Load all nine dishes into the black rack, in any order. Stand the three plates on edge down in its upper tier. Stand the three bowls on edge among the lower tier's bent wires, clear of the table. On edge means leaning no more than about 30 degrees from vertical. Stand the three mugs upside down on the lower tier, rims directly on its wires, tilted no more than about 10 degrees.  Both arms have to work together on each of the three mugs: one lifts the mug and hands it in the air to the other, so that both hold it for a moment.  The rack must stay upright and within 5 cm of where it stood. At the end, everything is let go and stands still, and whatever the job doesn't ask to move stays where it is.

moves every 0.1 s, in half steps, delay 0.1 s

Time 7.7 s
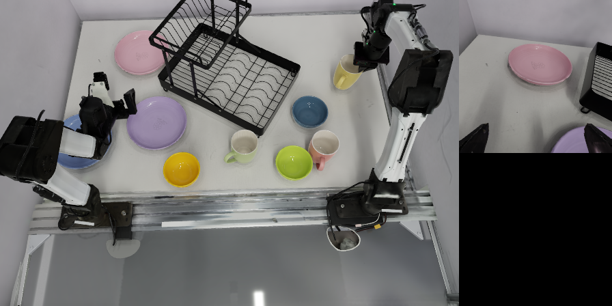C567 R602728422499600508401498511005 L411724400509535593598482497096

R433382501527500530495 L580446495491500453500
R412382501531500539495 L589436493491500451500
R403380506536502544495 L585430492491500451500
R405398508534502543495 L567442492490496457500
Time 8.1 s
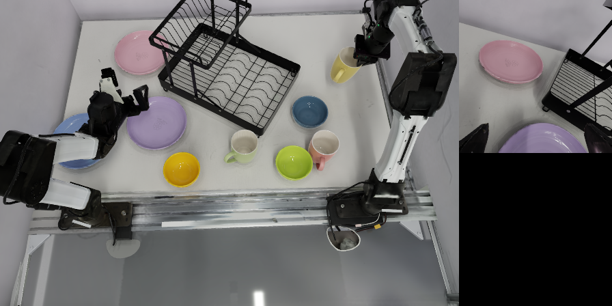C567 R595718421488598514402487511005 L425716398521535591592463493096

R408420513533502543495 L561448491488496459460
R409432517533502543495 L563446488488496459460
R412432522533502543495 L563440488489496459474
R408420525538500546495 L565430488491498460500
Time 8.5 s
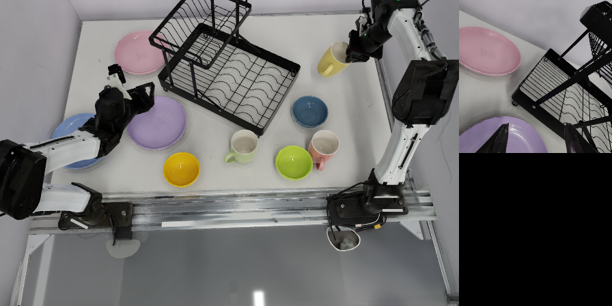C567 R584715419474595519405471512005 L435711395529536589584446494056

R407408531542500549495 L563426488489498459500
R407404531542500549495 L561428487489498459500
R404402533542498549495 L564424486489498459500
R402400534541496551495 L565424482489498459500
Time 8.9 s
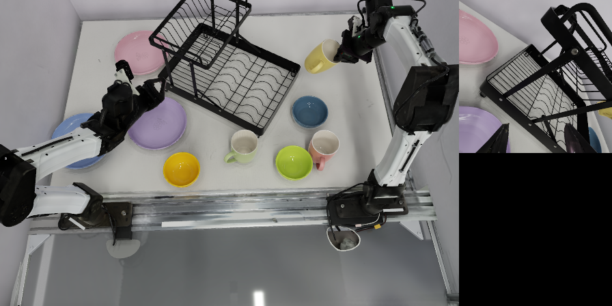C567 R574711419460588527411456510005 L446702392538535586573432495056

R404402533541496551495 L565424482489498459500
R405398531541496553495 L564420484489496459500
R405392529543494553495 L564418484489496459500
R405384531545494553495 L562418485491496460500
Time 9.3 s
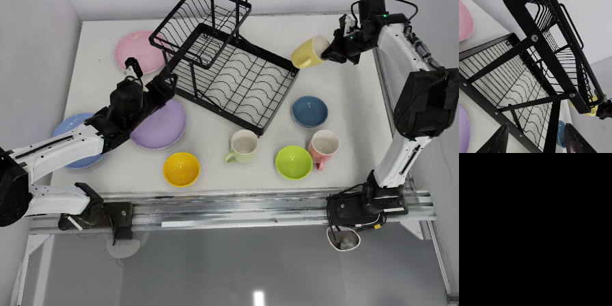C567 R564709420448579533419442508005 L458694389546532583560420498056

R405378531547492554495 L564422486489498459500
R405372529546492556496 L563428488487498461500
R407368527546490556495 L567428490487498463500
R410364523546490556495 L571428493487498463500
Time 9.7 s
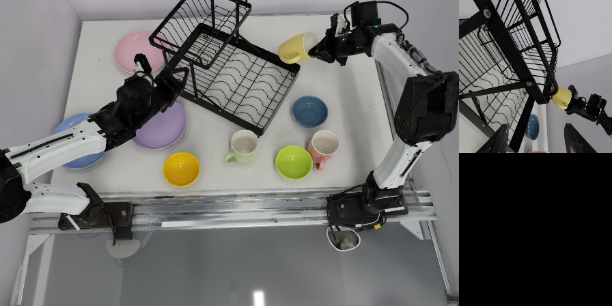C567 R554706421436566539429429505005 L469684386553527580545411501056

R429372521544490545495 L547446499489496471500
R431368517544490545495 L549448501489496471500
R428364515546488547495 L551444502490496469500
R440370515545488541495 L545448500492498476500
